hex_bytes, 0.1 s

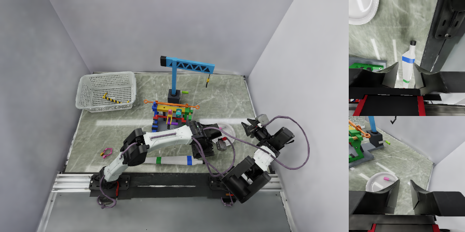R 392 778 425, -45 12 89, 84 -28 46, 33. L 141 862 283, 30 95 -4, 6 -6 -100, 46. Camera 952, 2 86 50, 100 -2 0

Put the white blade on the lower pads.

800800800800800800A2484A80683E7F88048087B9
